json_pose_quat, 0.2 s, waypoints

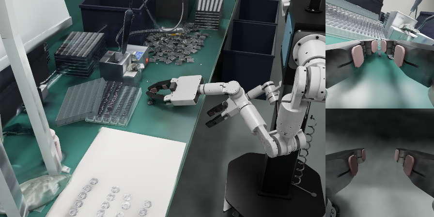R 410 -438 -418, 74 0 -67, 0 -100 0, 101. L 698 5 38, 92 -22 -32, -13 -95 28, 20. Base. Camera 303 1677 1165, 15 -80 -58, -98 -19 0
{"right": {"position": [0.410, -0.438, -0.418], "rotation": [0.001, 0.913, 0.002, 0.407], "gripper": 0.101}, "left": {"position": [0.698, 0.005, 0.038], "rotation": [0.155, 0.812, 0.028, 0.562], "gripper": 0.020}, "base": [0.000, 0.000, 0.000]}

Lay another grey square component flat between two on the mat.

{"right": {"position": [0.410, -0.439, -0.418], "rotation": [0.002, 0.914, 0.005, 0.407]}, "left": {"position": [0.697, 0.009, 0.036], "rotation": [0.199, 0.809, 0.063, 0.549], "gripper": 0.019}}
